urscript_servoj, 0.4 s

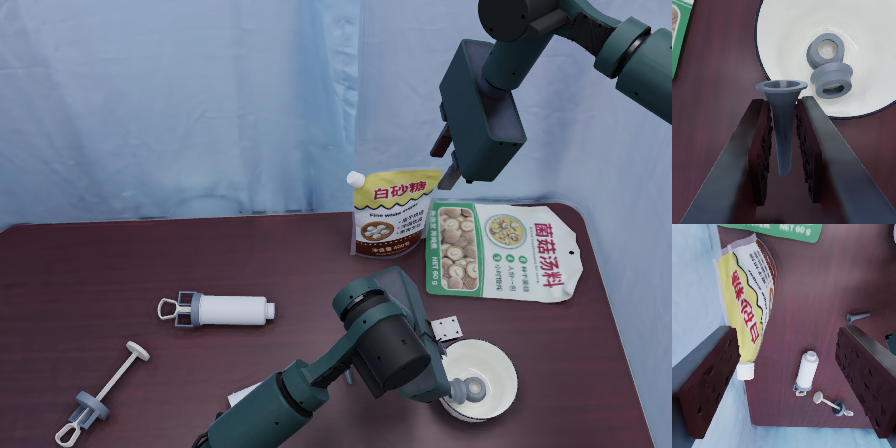R joints -140 -102 140 -41 -22 -82 -54, 574 -128 275, -1 24 -97, -100 -6 -1, 44. L joints -112 -130 146 -76 3 93 17, 384 -111 108, 13 -40 -91, -98 -20 -6, 11. Camera 88 32 918, 53 -2 -85, -4 -100 0
servoj([-2.4378, -1.7778, 2.4353, -0.7097, -0.3842, -1.4336, -0.9412]) # right
rq_move(125) # right
servoj([-1.9631, -2.2660, 2.5419, -1.3249, 0.0437, 1.6282, 0.3039]) # left
rq_move(223) # left

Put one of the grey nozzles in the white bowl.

rq_move(123) # right
servoj([-1.9128, -2.3420, 2.6251, -1.0731, 0.0925, 1.4269, 0.2337]) # left
rq_move(255) # left
